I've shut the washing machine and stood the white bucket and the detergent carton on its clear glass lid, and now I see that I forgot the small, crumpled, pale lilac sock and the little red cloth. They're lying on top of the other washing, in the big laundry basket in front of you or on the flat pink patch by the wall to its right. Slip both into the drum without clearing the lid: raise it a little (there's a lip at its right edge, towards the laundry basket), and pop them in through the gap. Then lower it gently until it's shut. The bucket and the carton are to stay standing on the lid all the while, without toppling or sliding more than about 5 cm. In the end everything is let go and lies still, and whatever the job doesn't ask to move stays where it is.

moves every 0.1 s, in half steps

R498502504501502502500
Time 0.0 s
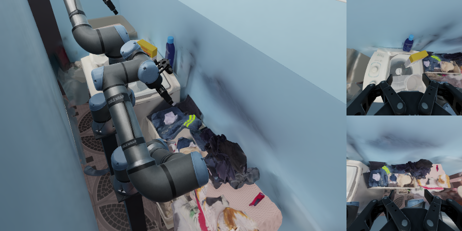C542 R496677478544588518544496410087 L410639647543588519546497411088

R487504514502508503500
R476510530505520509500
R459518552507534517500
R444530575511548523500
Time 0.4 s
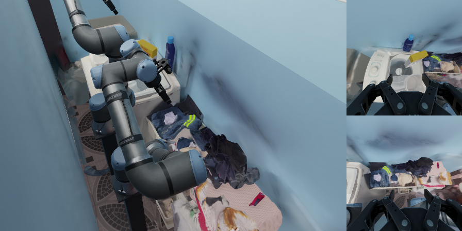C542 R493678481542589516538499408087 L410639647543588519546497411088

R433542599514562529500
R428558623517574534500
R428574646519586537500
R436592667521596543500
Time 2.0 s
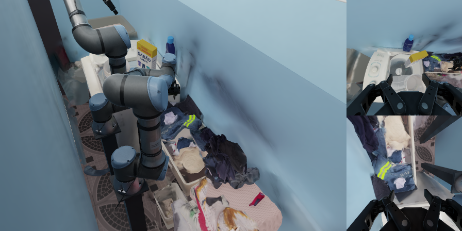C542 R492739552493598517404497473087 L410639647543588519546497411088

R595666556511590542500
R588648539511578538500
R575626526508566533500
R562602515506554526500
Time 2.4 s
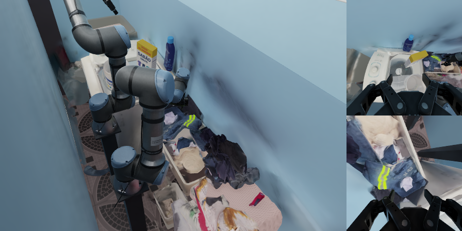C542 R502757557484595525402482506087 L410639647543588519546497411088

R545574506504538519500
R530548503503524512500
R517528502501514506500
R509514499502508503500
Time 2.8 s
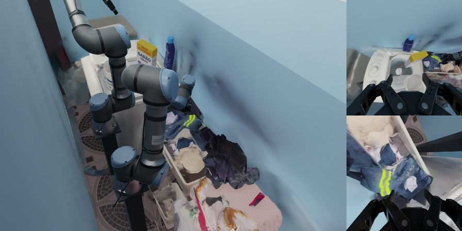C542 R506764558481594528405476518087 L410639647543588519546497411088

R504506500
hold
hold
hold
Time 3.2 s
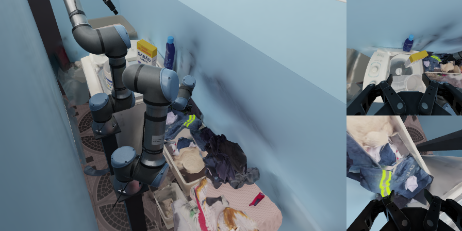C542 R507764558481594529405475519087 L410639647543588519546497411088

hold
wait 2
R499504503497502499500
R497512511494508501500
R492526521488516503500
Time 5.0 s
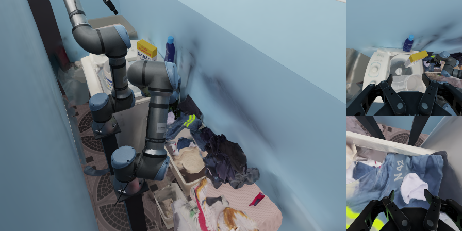C542 R496794578493600501441495580087 L410639647543588519546497411088

R482534520490522494500
R488520512495512496500
R494510506496506498500
R496504505
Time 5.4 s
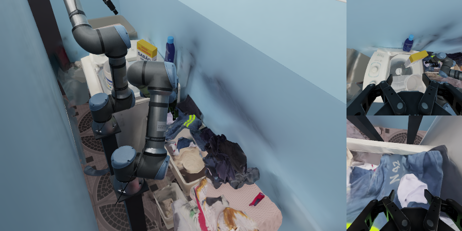C542 R495797580495600498446499584087 L410639647543588519546497411088

hold
hold
hold
hold
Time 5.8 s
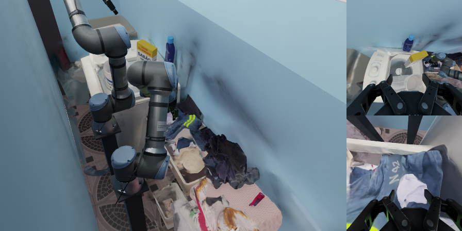C542 R494797580495600497447500585087 L410639647543588519546497411088

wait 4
R500502500
R498502501
R497504502
R498506504
R498506504
R498506504
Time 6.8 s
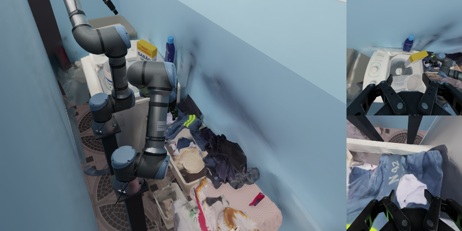C542 R494797581496600497446500584087 L410639647543588519546497411088

R498506504
R496506505
R498504504
R498506504
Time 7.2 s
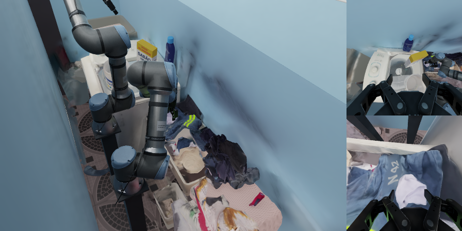C542 R494798581496600497446500584087 L410639647543588519546497411088

R498506504
R498504504
R498504504
R499504503
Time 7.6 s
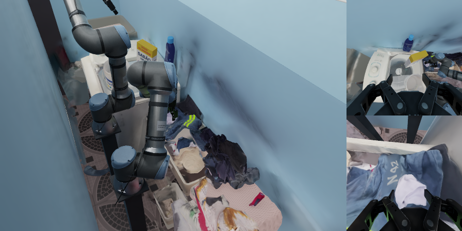C542 R493799581496600497446500584087 L410639647543588519546497411088

R499506503
R498506501
R498506501
R498506501
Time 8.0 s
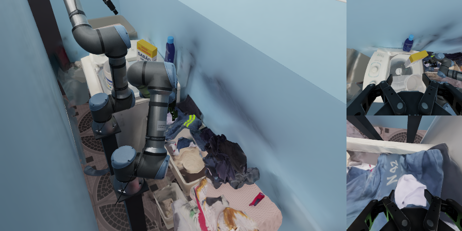C542 R493799581496600497446500584087 L410639647543588519546497411088

R500506500
R500506500
R500506500
R500508500
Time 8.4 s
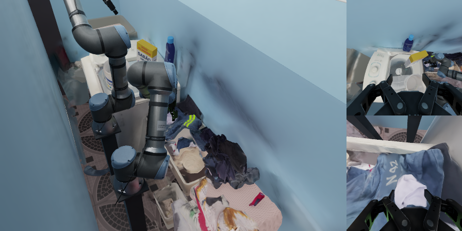C542 R493800582496600497446500584087 L410639647543588519546497411088

R499508498
R500500500
hold
hold
R501496497
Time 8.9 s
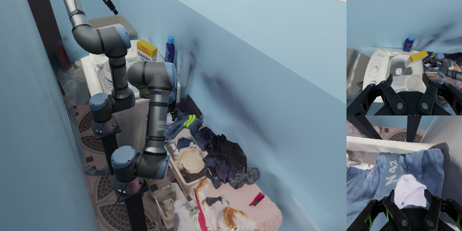C542 R493800582496600498446500584087 L410639647543588519546497411088

R501494497
R501492497
R501490497
R502492499
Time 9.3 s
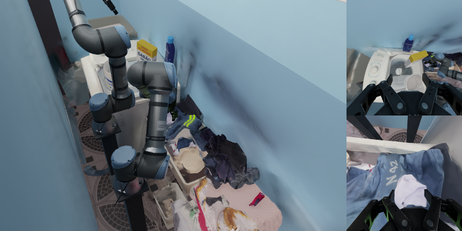C542 R493800582496600497446500584087 L410639647543588519546497411088

R502494499
R502496499
R502496499
R502496499
hold
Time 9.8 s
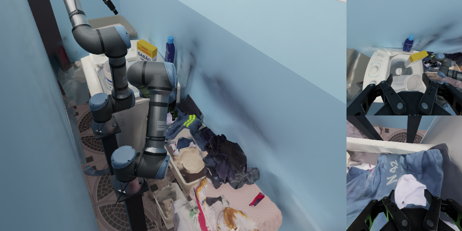C542 R493799581496600497446500584087 L410639647543588519546497411088

hold
hold
hold
hold
R500502500500500500460 L500500500500500500460
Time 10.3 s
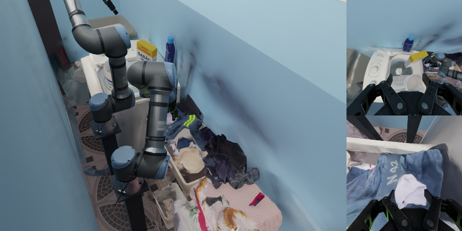C542 R494799581496600497446500584087 L410639647543588519546497411088

R500502500500500500460 L500500500500500500460
R500502500500500500460 L500500500500500500460
hold
R500500500500500500460 L500500500500500500464
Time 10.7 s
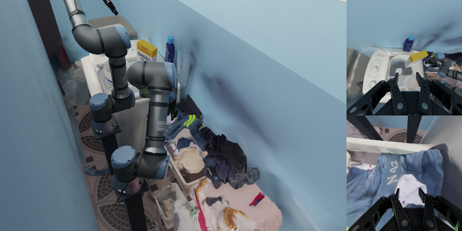C542 R494799581496600497446500584053 L410639647543588519546497411052

R500500500500500500460 L500500500500500500479
R500500500500500500460 L500500500500500500488
R500500500500500500460 L500500500500500500488
R500502500500500500460
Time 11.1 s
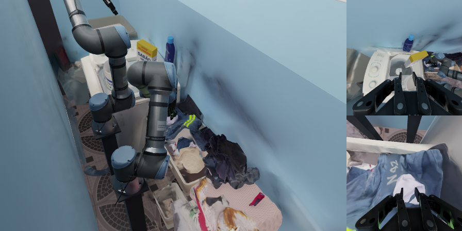C542 R494799581496600497446500584037 L410639647543588519546497411035

R500502500500500500462
R500502500500500500463
R500502500500500500462
R499500498
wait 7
R500488500
R500478500
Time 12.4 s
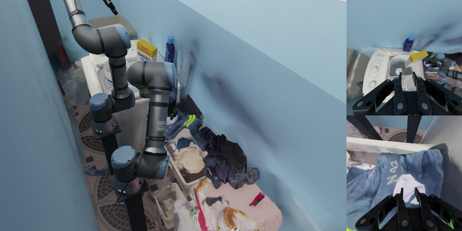C542 R494799581496600497446500584037 L410639647543588519546497411035

R501450497
R502424496502498499490
R510394485506494499490
R518372471510490497490
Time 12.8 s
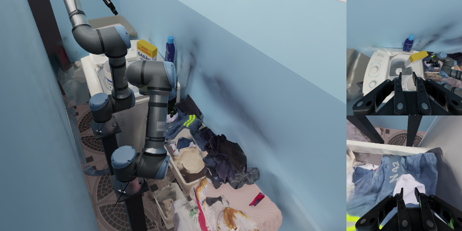C542 R494791581496600498446499584037 L410639647543588519546497411035

R530360445516484495490
R541356423522478494490
R550362399527472491490
R539396417524478493490
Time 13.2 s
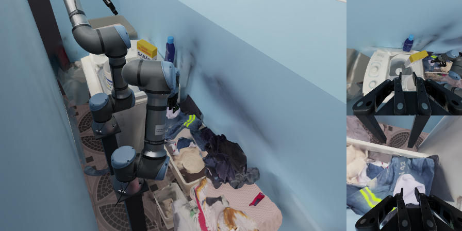C542 R498775573498600506439494579037 L410639647543588519546497411035

R544402405525474492490
R534428420521480492490
R529444430519482493490
R521458441516484495490
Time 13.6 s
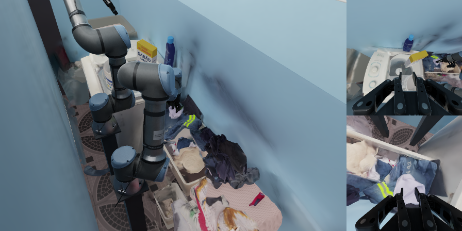C542 R503765563500599515432489572037 L410639647543588519546497411035

R517468450514486496490
R515472454512488497490
R514474457511488496490
R514476457511490496490
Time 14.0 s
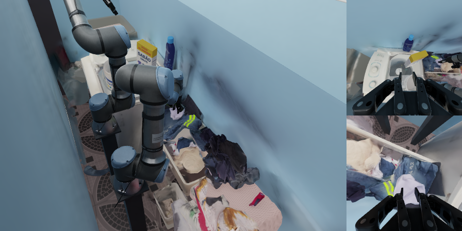C542 R505762557500598520428486568037 L410639647543588519546497411035

R513476460511490496490
R512478458511490496490
R512478458512490497490
R512478458512488497490
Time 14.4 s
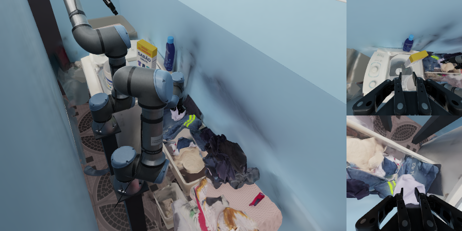C542 R506760552501597525425484564037 L410639647543588519546497411035

R514478457512488497490
R514478457511488496490
R514480457511488496490
R513480455511488496490
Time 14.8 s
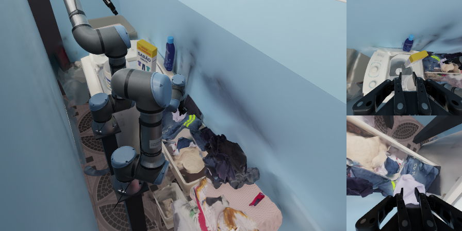C542 R508757547501596529421483559037 L410639647543588519546497411035

R512480458510490497490
R511480456510490497490
R512480458511490498490
R511478456512488497490
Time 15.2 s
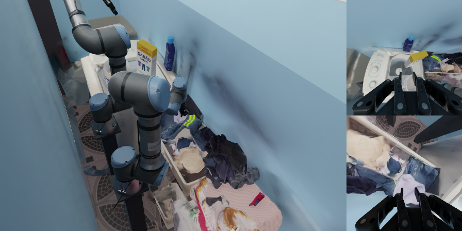C542 R509755541501594533419481555037 L410639647543588519546497411035

R512478458512488497490
R511478456511488496490
R513480455511488496490
R513480455511488496490
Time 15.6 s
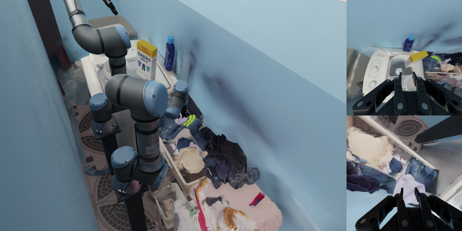C542 R511753536500593538416480550037 L410639647543588519546497411035

R514480457511490496490
R512480458511490496490
R512480458512490497490
R512480458512488497490
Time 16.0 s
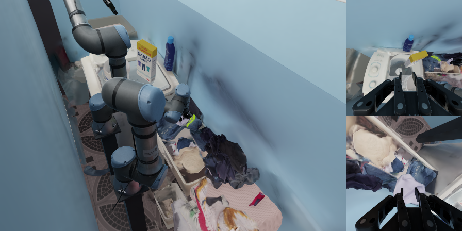C542 R513751531500591542413479545037 L410639647543588519546497411035

R511478456512488497490
R511478456511488496490
R511478456511488496490
R513480455511488496490
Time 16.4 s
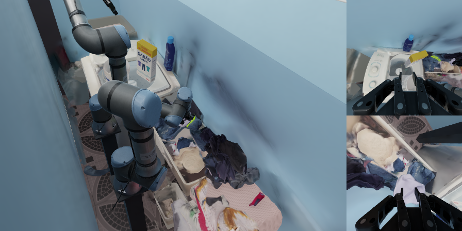C542 R514748526499589546411478540037 L410639647543588519546497411035

R512480458511490496490
R514480457511490496490
R512480458512490497490
R511480456512488497490
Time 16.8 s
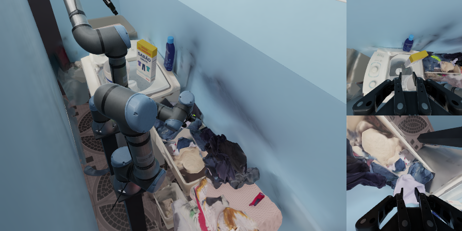C542 R516746521498587550409478535037 L410639647543588519546497411035

R511480456512488497490
R511478456511488496490
R513478455511488496490
R513478455511488496490
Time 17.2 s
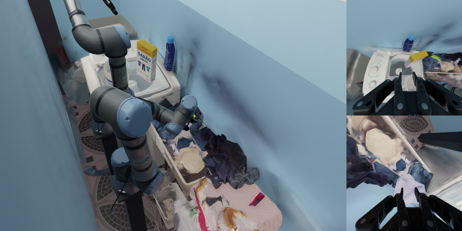C542 R517744515496584554407477529037 L410639647543588519546497411035

R511480456510490497490
R509486467508492498490
R508486470508492498490
R509488472508492498490
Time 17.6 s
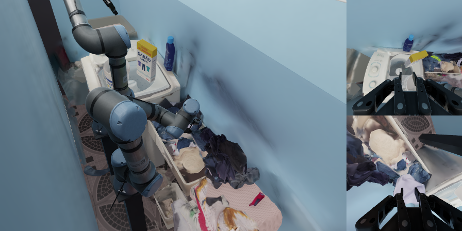C542 R518742511495582557406477525037 L410639647543588519546497411035

R508486470508492498490
R508486470508492498490
R507488473506494499490
R506488475506494499490
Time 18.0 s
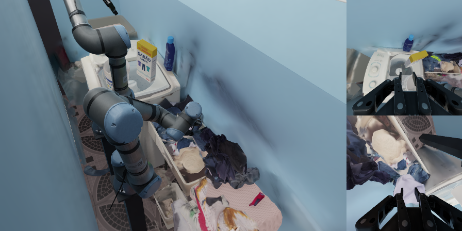C542 R519740508494580560405478521037 L410639647543588519546497411035

R506490478506494499490
R504490479504496500490
R505490481504496500490
R504492484503496498490
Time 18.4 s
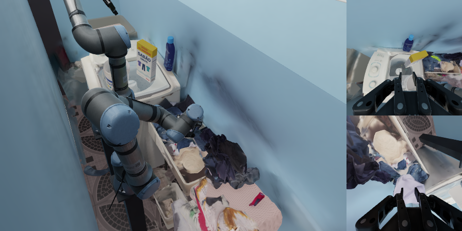C542 R520739505493579561404477518037 L410639647543588519546497411035

R504492484
R504492486503496498490
R503494489
R502494492
